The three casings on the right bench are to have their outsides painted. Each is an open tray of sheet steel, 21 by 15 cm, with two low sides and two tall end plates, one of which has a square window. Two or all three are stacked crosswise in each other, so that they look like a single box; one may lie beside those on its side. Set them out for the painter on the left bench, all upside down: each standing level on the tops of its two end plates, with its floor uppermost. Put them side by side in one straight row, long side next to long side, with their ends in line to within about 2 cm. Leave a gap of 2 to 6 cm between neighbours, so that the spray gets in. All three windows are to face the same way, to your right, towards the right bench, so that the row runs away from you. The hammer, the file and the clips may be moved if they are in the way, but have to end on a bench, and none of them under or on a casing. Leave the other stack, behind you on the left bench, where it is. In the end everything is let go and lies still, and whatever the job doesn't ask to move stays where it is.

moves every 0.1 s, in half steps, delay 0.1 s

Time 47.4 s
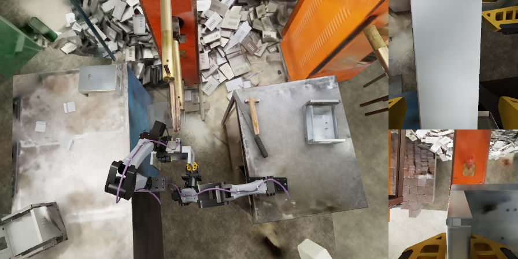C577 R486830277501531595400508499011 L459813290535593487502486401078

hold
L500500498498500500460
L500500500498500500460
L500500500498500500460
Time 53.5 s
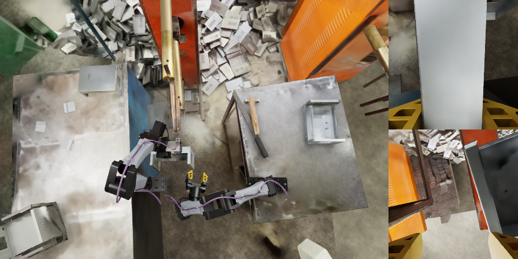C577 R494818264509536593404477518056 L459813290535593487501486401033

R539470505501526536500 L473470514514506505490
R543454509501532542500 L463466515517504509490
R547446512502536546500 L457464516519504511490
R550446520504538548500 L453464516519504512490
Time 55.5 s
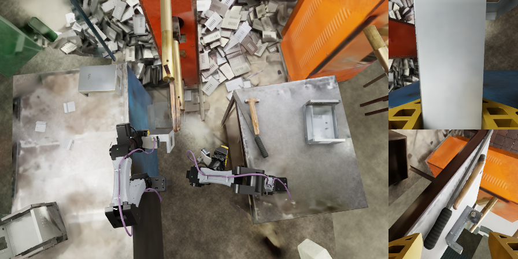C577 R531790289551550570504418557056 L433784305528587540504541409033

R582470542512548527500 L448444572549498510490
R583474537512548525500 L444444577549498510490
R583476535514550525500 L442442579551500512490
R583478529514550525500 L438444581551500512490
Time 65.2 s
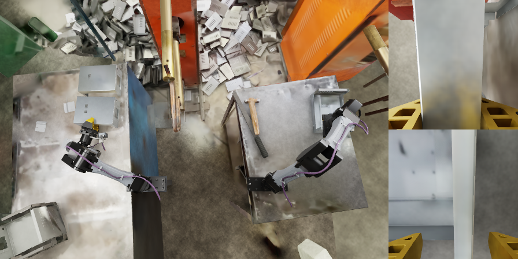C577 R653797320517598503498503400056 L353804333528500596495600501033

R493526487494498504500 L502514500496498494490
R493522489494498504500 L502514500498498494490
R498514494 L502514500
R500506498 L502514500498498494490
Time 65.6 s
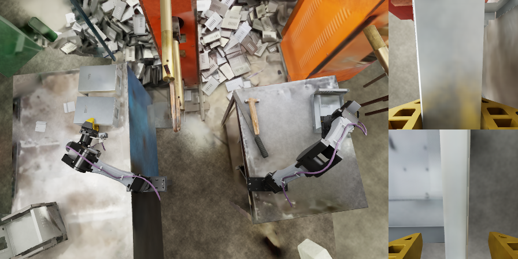C577 R652799318515599501498501400056 L353804333528500596496600501033

L502514500496498494490
L502514500
L502514500
R498500498500500500460 L504514500498498496540
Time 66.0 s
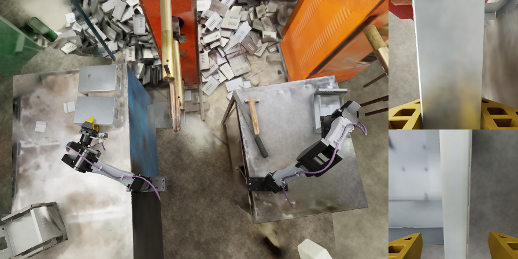C577 R652800318515599501499501400056 L353804333528500596497600501033

R498500498500500500460 L504514500498498496540
R494482495496500502463 L503512488496500494534
R491464491494500504483 L502502476495502492500
R487434493494500502489 L499496458497500492500
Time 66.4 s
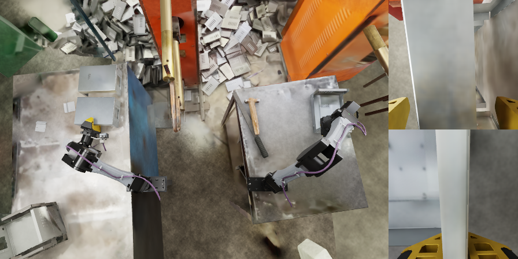C577 R652800318515599500499500400012 L353807333528501596494600500072

R484406495494500502490 L495486444499500492500
R486410499498500500490 L494478448
R481404516501496492490 L490472447502498498500
R475398532507492485490 L491470445502496498500
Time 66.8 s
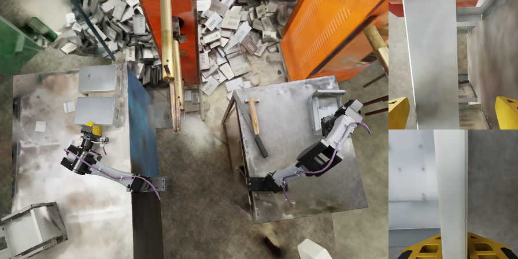C577 R649794314509599493500493400011 L353809327526502596497600499072

R465384543508488479490 L489470437500492498500
R450382550512482477490 L484458431500486494500
R442384547514482475490 L484446431499484490500
R435382539516482475490 L485436435499484488500
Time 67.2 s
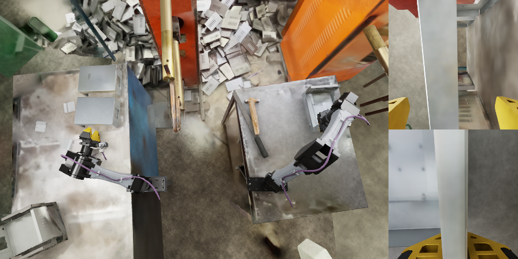C577 R642788319511599491510490401011 L351808318519502598498600499072

R458390527518492476490 L488442457499490488500
R458392525520492474490 L496438472495488484500
R452396524522490472490 L503436486490484477500
R438394525522486470490 L507430487486478473500
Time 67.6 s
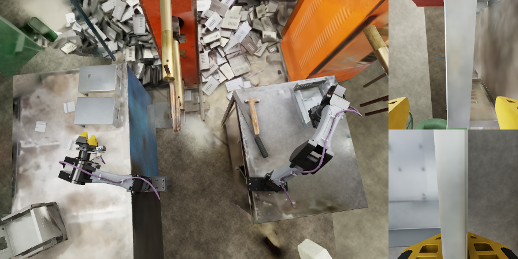C577 R632782323514599490521488403011 L350802312512502599502600497072

R448404522522488474490 L497446490488480479500
R443412515520488476490 L512468495486482477507
R442420505518488476490 L528490500482482471507
R432422502518486474490 L542488503477482470500
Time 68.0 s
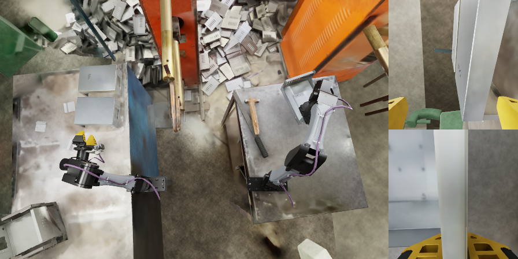C577 R622776326521598494532488406011 L351795311504508600509599492077

R446426502520490478490 L531480506484488479500
R444426501522488478490 L535486505480490482500
R444428497524488478490 L542502503476490478500
R433428491524484476490 L558506503472490474500
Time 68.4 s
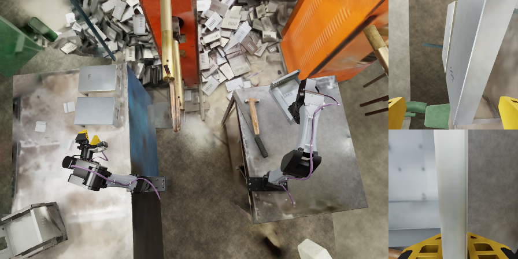C577 R610774326525597496543485411011 L356795312499518598518597483079

R448430496524488480490 L546498502480492482500
R447432494526486480490 L546504498478494480500
R447436490526486478490 L552510496474494480500
R443436485528484478490 L560508499472494478500
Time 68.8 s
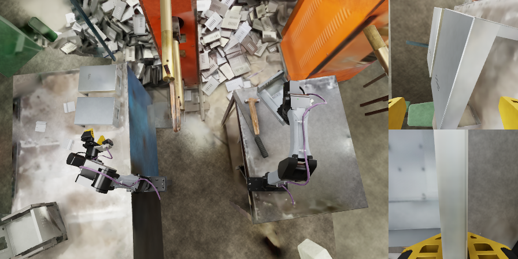C577 R599771324530595500554483417011 L363797313499530595526592471079

R428436484530478479490 L568506498468496479500
R430438480532476479490 L568508494464496479500
R444440480533482481490 L562510493466496481500
R446444478535480481490 L565506491464498481500
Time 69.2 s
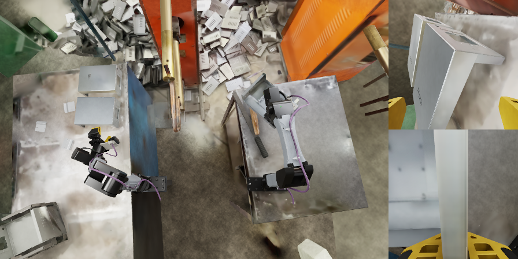C577 R585770320535593507567481429011 L372798314502545589531585457079

R446446478537480481490 L567504491460498481500
R457448483537484483490 L555496491466498483500
R453450484539480487490 L552484492465498487500
R452454482541478487490 L550476494463498489500
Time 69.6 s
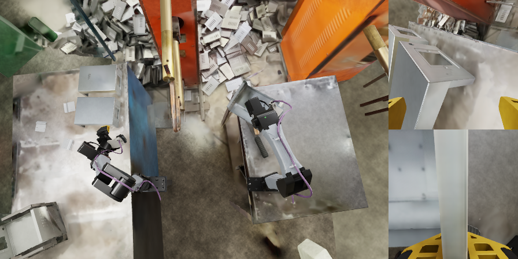C577 R574769315538591516578478442011 L383801314508561579534573440079

R463454487541484489490 L544472494471498490500
R453456490544480492490 L550468492469498488500
R451460490546480494490 L553468488463496487500
R464460497546486496490 L546466492469496488500
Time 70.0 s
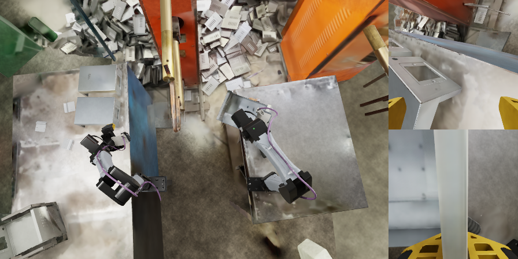C577 R565771308540588525586474456011 L390800314513573567531561427079

R454464496546482500490 L547462488469496490500
R448466498550480502490 L551464482465494489500
R456464504548486504490 L545466484471494490500
R446470502547482508490 L545464484471494490500
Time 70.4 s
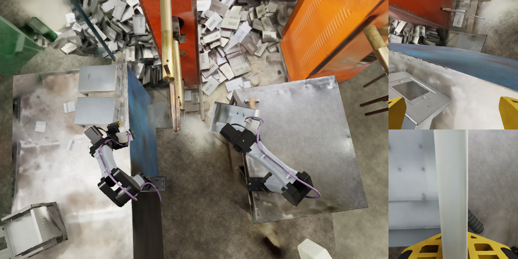C577 R557773302539585536591470471011 L398797314518583552527547416079

R442474505549482510490 L547466480469492490500
R446476504549484510490 L545466484471494490500
R436482503547482510490 L545472482471494490500
R430486506547482512490 L542480476467492489500
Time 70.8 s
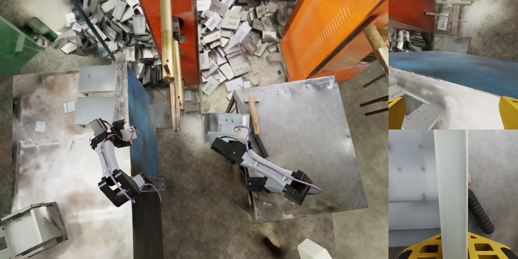C577 R549778297535582546594468485011 L405794314521589540523535409079

R426490508549482510490 L544484476465492489500
R418500509547480510490 L542486476463492489500
R414504509545482510490 L542486476465492489500
R410504509545480512490 L540486475465492491500
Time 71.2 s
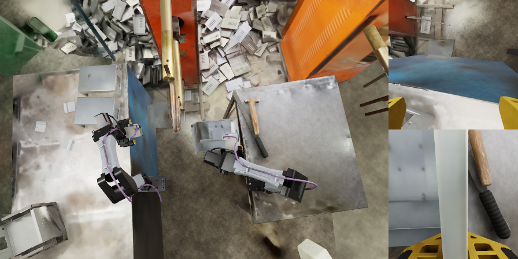C577 R540784293530577556594465499011 L411793312525594525519521404079

R427490516543488517490 L532486475471492492500
R423488516544486521490 L532486475471492492500
R419488519546484520490 L534486475469492492500
R407496514548480518490 L540486477465494491500
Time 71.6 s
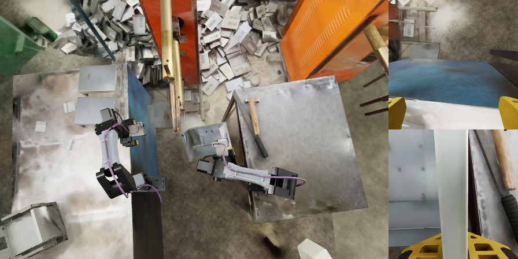C577 R531791291524574563592463508011 L416793311528595512516508402079

R419488515544484519490 L532486477471492492500
R413486515544482519490 L534486477469490494500
R407482516546480520490 L536484475467492495500
R397486514548476518490 L542484478465494495500
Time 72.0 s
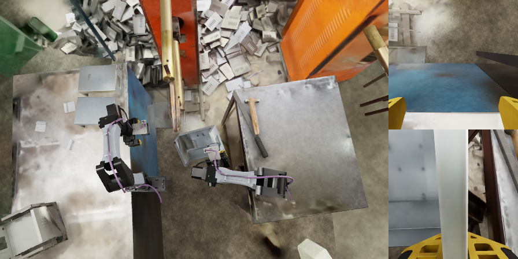C577 R522798289518569570591461515011 L421793309530595499512495401079

R385486511548474518490 L544486476463496495500
R377478512550474522490 L546486472461496495500
R373466512550476526490 L546484470459496495500
R369452513551478532490 L544482470462494497500
